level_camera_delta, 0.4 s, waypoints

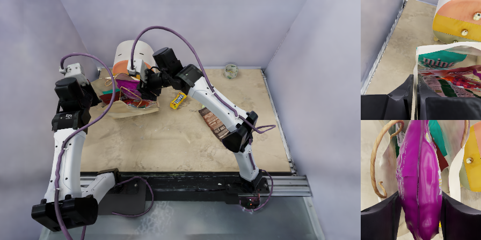R -152 553 440, -85 50 16, 8 -18 98, 50. L -365 565 434, -26 41 88, 95 -5 30, 4. Camera 857, 0 88 48, 100 0 0

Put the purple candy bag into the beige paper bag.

R498508503500500498495 L499500499499499500496
